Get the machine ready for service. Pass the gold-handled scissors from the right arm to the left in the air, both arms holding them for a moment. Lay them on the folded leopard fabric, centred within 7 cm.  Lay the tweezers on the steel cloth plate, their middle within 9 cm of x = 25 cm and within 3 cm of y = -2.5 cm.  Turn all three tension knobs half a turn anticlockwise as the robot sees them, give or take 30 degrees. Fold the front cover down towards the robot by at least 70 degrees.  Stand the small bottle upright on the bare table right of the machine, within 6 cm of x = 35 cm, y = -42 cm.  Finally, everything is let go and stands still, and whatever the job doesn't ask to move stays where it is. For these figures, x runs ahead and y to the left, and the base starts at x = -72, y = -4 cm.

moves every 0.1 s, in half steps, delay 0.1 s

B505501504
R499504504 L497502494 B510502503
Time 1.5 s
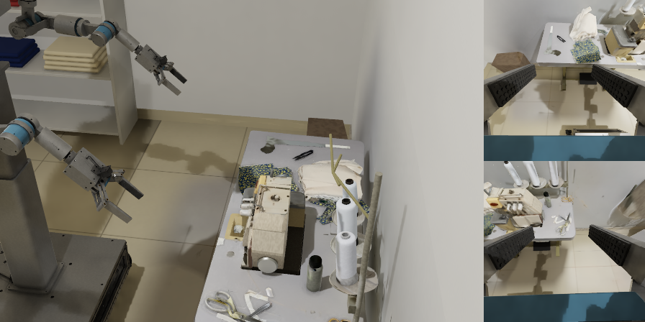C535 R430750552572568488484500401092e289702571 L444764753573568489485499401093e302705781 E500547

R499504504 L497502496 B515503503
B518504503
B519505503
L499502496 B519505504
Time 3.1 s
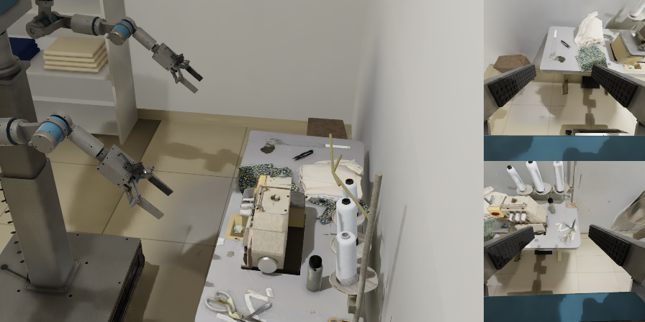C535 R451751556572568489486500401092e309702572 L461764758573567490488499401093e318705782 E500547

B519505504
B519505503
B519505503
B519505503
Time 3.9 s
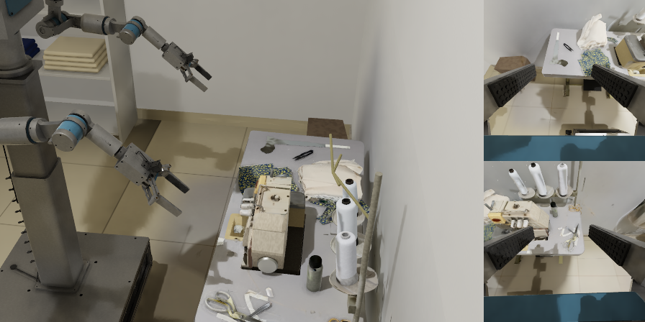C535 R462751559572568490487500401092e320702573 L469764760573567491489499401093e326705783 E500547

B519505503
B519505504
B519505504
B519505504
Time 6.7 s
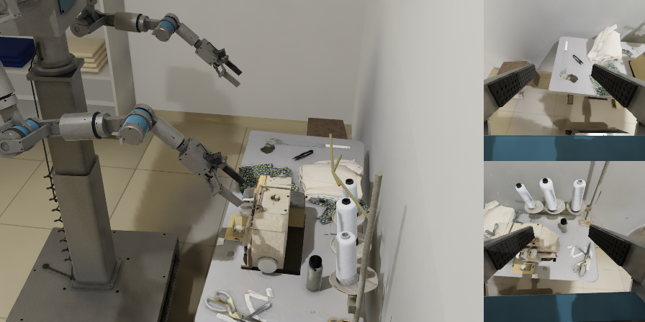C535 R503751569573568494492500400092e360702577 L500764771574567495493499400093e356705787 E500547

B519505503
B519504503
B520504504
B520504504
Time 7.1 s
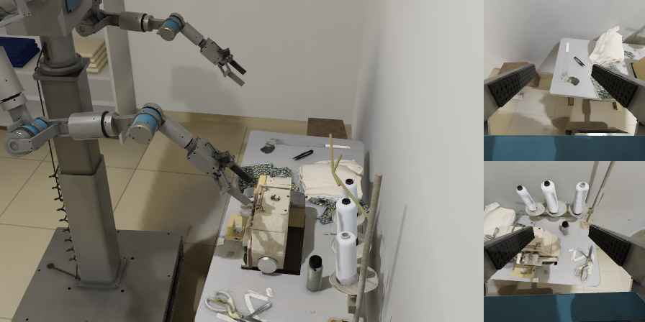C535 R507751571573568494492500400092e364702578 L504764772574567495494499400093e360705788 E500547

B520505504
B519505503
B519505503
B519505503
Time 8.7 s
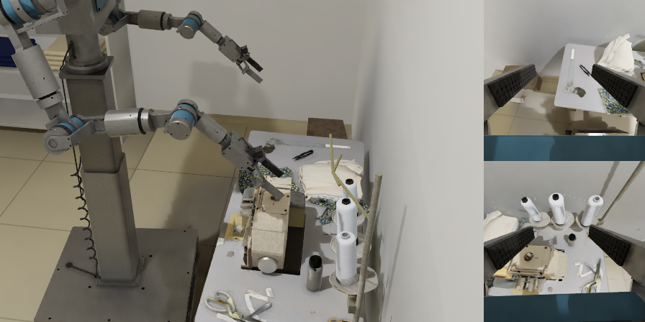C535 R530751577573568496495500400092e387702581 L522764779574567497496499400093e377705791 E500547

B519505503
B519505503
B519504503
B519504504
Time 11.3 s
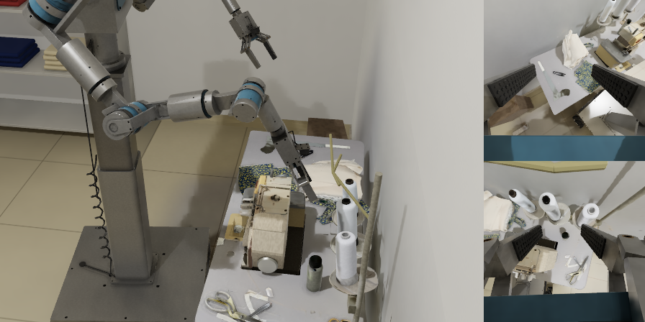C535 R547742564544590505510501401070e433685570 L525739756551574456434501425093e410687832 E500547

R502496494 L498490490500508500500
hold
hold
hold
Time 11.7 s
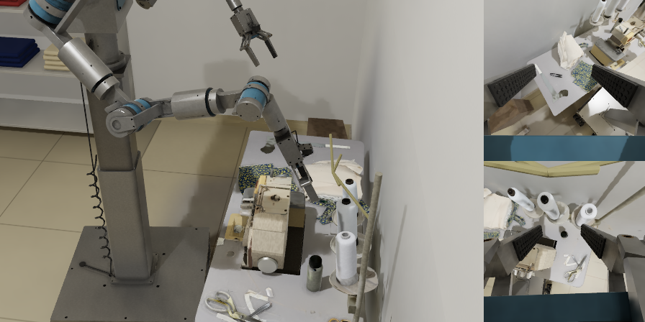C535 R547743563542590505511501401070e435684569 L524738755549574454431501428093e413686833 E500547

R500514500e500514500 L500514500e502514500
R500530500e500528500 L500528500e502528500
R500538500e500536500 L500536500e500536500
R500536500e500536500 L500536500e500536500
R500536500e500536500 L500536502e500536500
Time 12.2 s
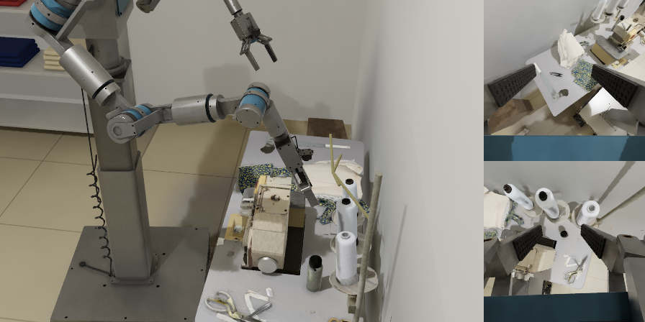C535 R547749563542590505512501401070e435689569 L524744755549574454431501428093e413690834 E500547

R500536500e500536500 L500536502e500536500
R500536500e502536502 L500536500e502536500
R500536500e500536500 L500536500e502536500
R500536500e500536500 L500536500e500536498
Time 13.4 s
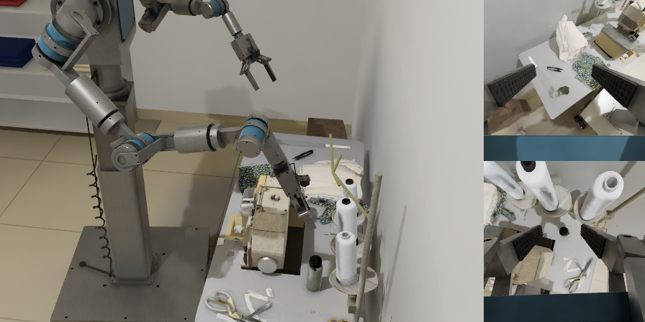C535 R547769563542590506512501401070e435709569 L524764755549574454431501428093e413711834 E500547

R502536502e502536500 L500536500e500536500
R500536502e502536500 L500538500e500536500
R500536500e500536500 L500538500e500536500
R500536500e500536500 L500536500e500536500
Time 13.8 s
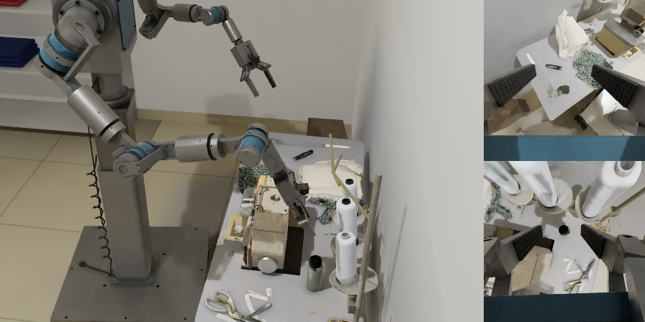C535 R547776563542590506512501401070e435716569 L524771755549574454431501428093e413718834 E500547

R500536500e500536500 L500536502e500536500
R500536500e500536500 L500536500e500536500
R500536500e500536500 L500536500e500536498
R500536500e502536500 L500536500e500536498
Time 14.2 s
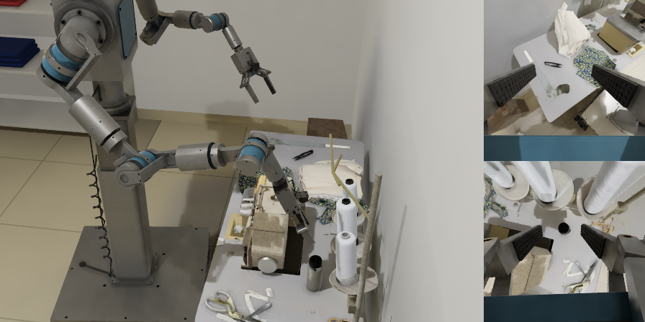C535 R547783563542590506512501401070e435723569 L524778755549574454431501428093e413725834 E500547

R502536500e502536500 L498536500e500536500
R500536500e502536500 L500536500e500536500
R500536498e500536500 L500536500e502536500
R500536500e500536500 L500536500e502536500
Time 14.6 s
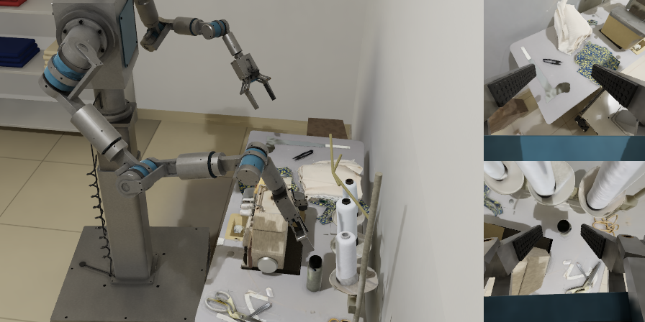C535 R547790563542590506512501401070e435731569 L524786755549574454431501428093e413732834 E500547

R500536500e500536500 L500538502e500536500
R500524500e500524500 L500526500e500524500
R500512500e500512500 L500512500e500512500
R500506500e502506500 L500506500e500508500
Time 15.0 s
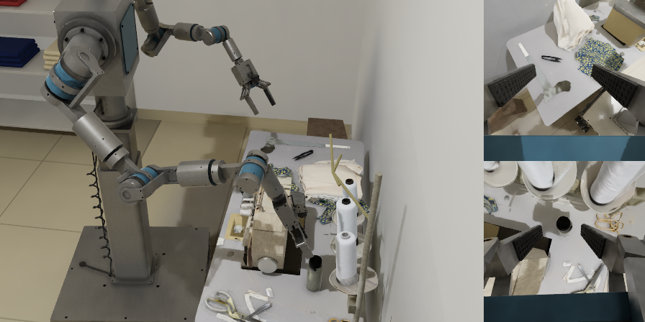C535 R547795563542590506512501401070e435735569 L524791755549574454431501428093e413737834 E500547

R500506500e502508498 L500506500e502508500
R500508500e502510498 L498506500e502510502
R500506500e502510498 L500506500e502510502
R500506500e502512498 L500506500e504512504
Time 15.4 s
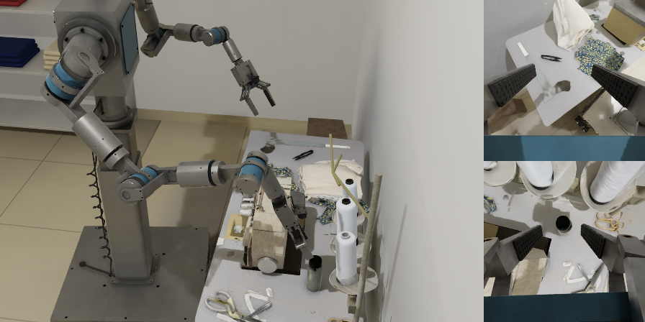C535 R547796562542590506511501401070e435736569 L524792755549574454431501428093e413738833 E500547

R500506500e504514498 L500506500e504512504
R500508500e502510500 L500508502e502510502
R500506500e502506500 L500506500e502506500
R500506500e502508500 L500506500e502508500
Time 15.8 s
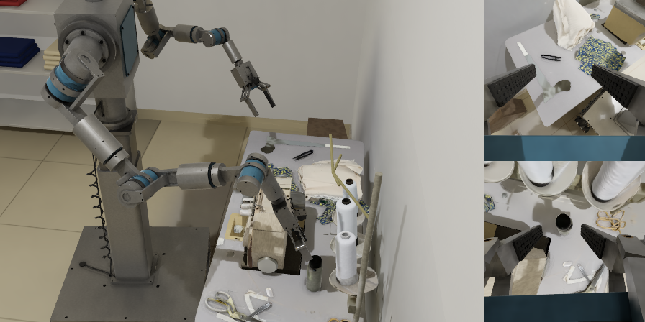C535 R546797563542591506512501401070e435737569 L524793755549574454431501428093e413739833 E500547

R500506500e502508500 L500506500e502510502
R502506500e504510498 L500506500e502510502
R500504500e504510498 L498506500e504510504
Re502506500 L498504500e502506502
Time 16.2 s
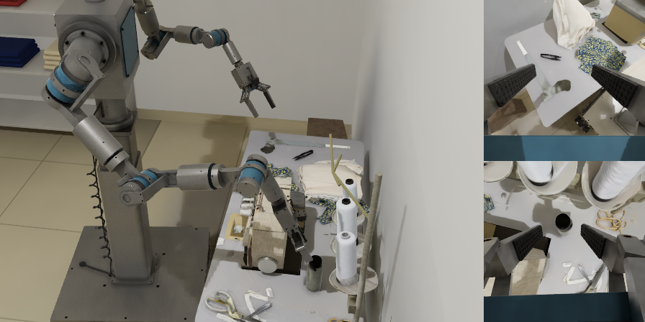C535 R546799563542591506512501401070e435738569 L524794755549574454431501428093e413740833 E500547

Re502500500 Le502502500
Re502500500 Le502502500
Re502500500 Le502502500
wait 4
R506512500
R510524498
R518544498
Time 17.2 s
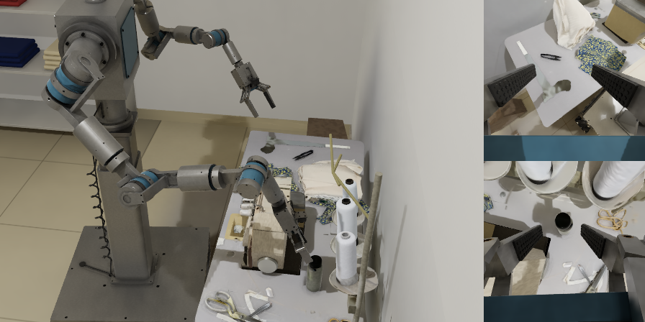C535 R547800562542591506511501401070e435738569 L524794755549574454431501428093e413740833 E500547

R526558498500502500500
R528562501
R528560503
R522544504
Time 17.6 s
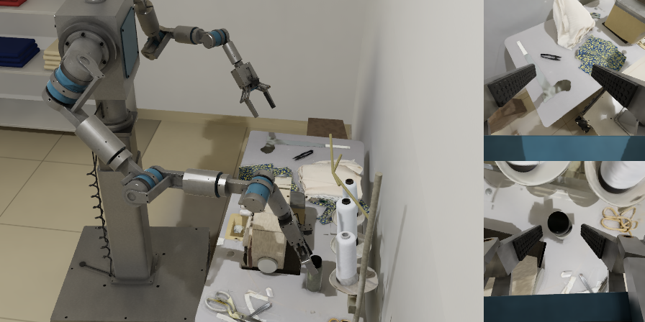C535 R552812561542591505510501401070e438737571 L524794755549574454431501428093e413740833 E500547

R516530504
R508516502500500500460
R502506500500500500460
R502500500500500500473
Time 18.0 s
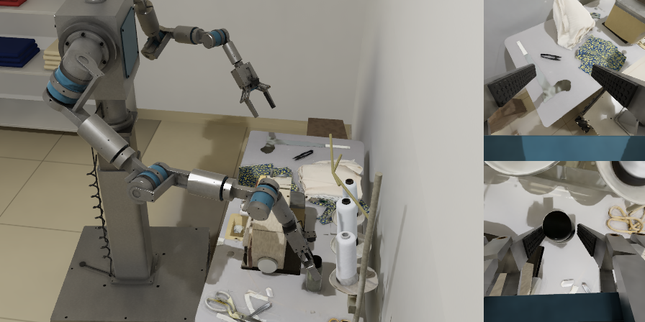C535 R554817562542591505510501401045e440735572 L524794755549574454431501428093e413740833 E500547

R500500500500500500486
R500502500500500500486
R500502500500500500486
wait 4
R500490500
R500478500
R488470482
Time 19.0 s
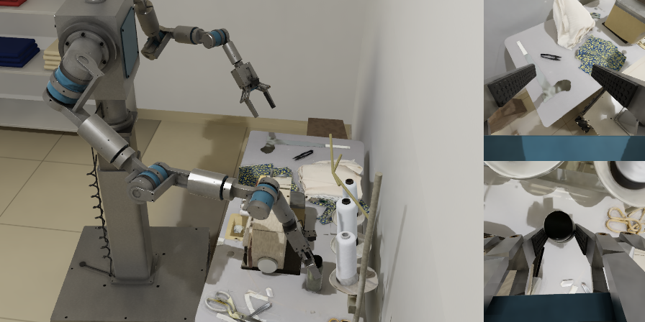C535 R555815562542591505511501401044e439736571 L524794755549574454431501428093e413740834 E500547

R473470463
R451484435
R439496417
R443508423
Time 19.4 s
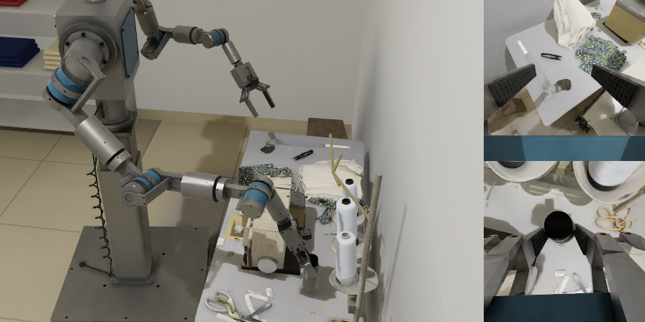C535 R549810554542590505512501401044e436737567 L524794756549574454431501427093e412740834 E500547

R455512439
R476522468
R492530488
R500526498
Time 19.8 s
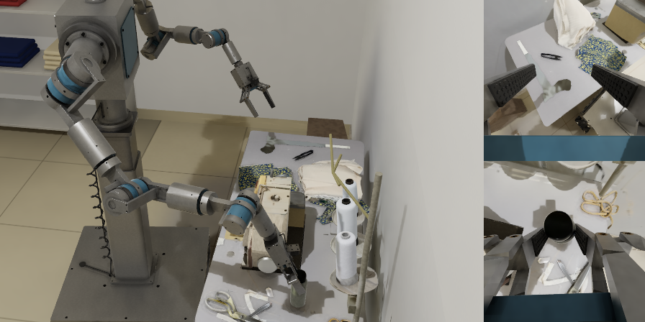C535 R540814542542591505511500401044e429739561 L524794755549574454431501428093e412740834 E500547

R500518500
R500508500500500500526
R500504500500500500526
R500502500500500500521
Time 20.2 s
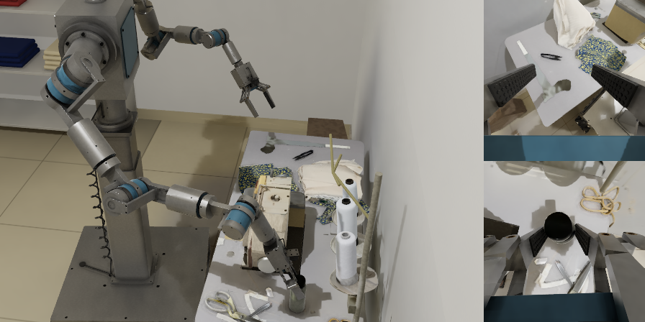C535 R540816542542591505510500401056e428740561 L524794755549574454431501428093e412740834 E500547

R500502500500500500505
hold
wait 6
R496490500
R490480500
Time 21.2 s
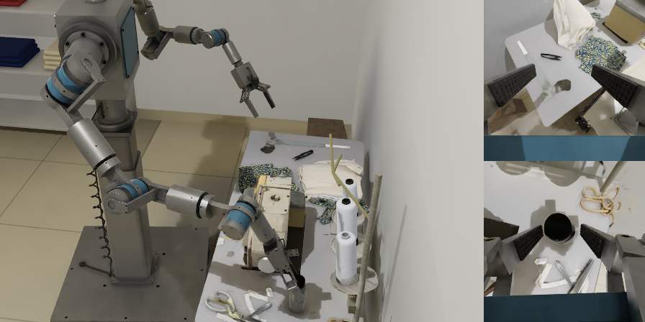C535 R540816542542591505511500401068e428740561 L524794755549574454431501428093e412740834 E500547

R478454498
R468432495
R440438495500508504500
R416450499500516510500
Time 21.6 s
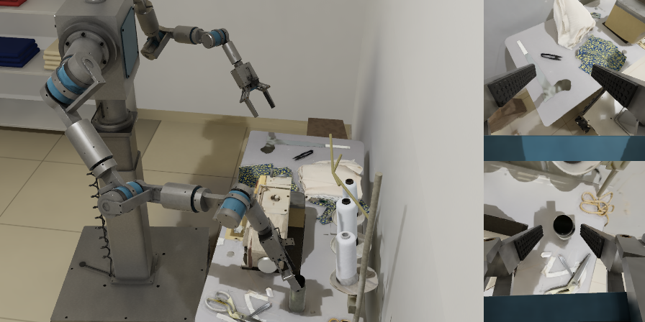C535 R535806543542591505510501400068e424741560 L524794755549574454431501428093e412740834 E500547

R400500506502524516500
R396542508502532518500
R392562510502536522496
R392562512504534522500
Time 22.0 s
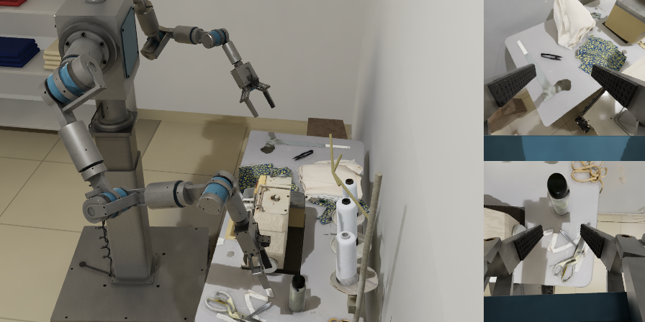C535 R512808544529596498485502401068e413747559 L524794755549574454431501428093e412740834 E500547

R394558512504534520494
R394558512502534520500
R410550511502530518500
R422544509502526514500
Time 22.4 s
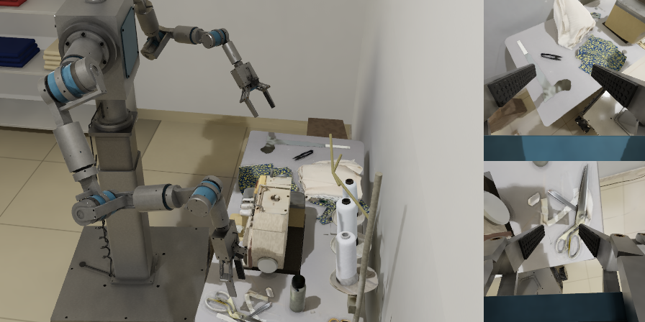C535 R491820546515599495460501408063e405751563 L524794755549574454431501428093e412740834 E500547

R448530505502516510500
R468520505502510506500
R486508502
R494504500
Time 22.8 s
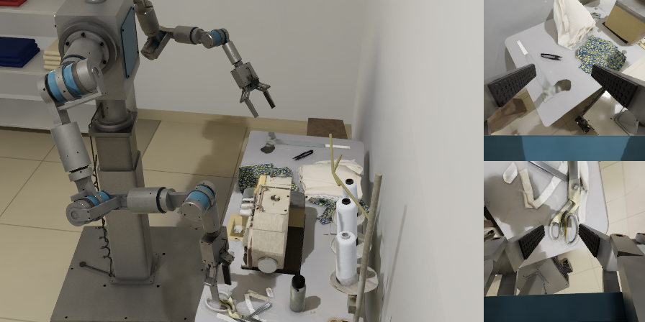C535 R483824547510599495452500412063e401753565 L524794755549574454431501428093e412740834 E500547

hold
hold
R500510500500500500482
R498516500500500500482
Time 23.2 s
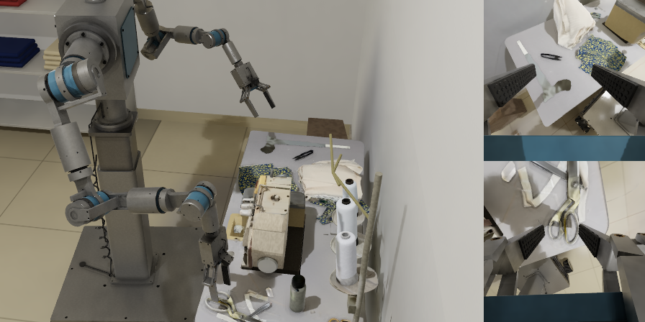C535 R483824547510599495452500412059e400753565 L524794755549574454431501428093e412740834 E500547

R496522500500500500472
R496524500500498500483
R498526500500498502487
R498528500
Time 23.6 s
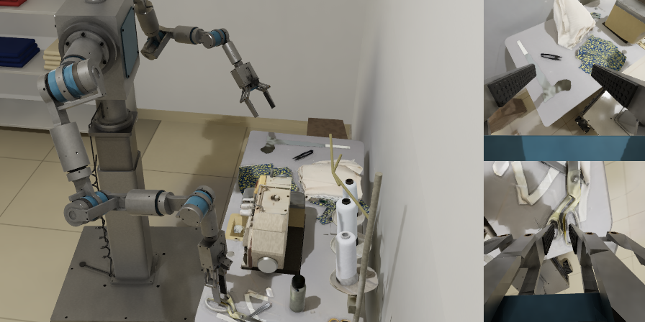C535 R482828547509599495452500412026e399753565 L524794755549574454431501428093e412740834 E500547

R500526500
R500524500
R500514500500500500475
R498506500500500500475
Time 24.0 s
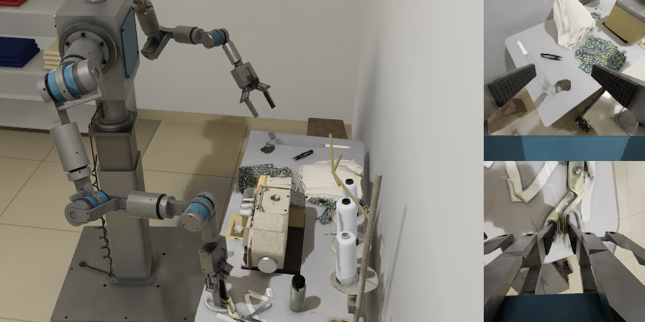C535 R482833546509599495452500412021e399754566 L524794755549574454431501428093e412740834 E500547

R500502500500500500483
R500502500500500500483
R500502500500500500483
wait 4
R498488500 L498500494
R500474500 L498500488500504500500
R500454498500498500490 L494496474500508500500
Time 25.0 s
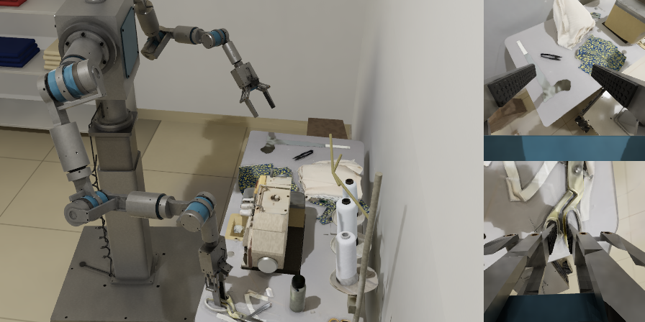C535 R481832547508600495453500412018e399753565 L524793754549574454430501428093e413740833 E500547

R498440496500496498490 L489492462500512500500
R490432488498476496490 L483490446500518500500
R482432482496458496490 L479486436500520500500
R474436472494446494490 L477484426500522500500
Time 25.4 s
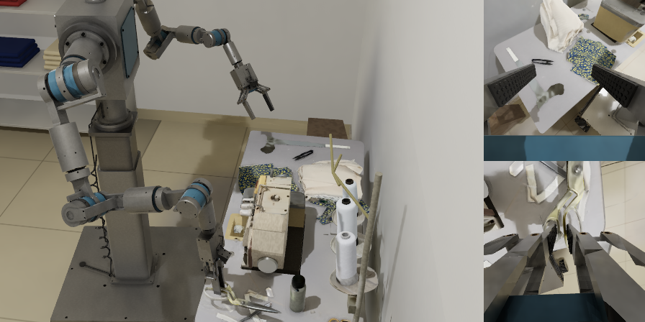C535 R480817546512599496469500405018e396751560 L520792744543574448422501437093e418739832 E500547

R469438468494436492490 L475484420500524500500
R468444472494436492490 L477482416500526500500
R470446476492438492490 L477482416500526500500
R474452482492438494490 L477480418500524500500
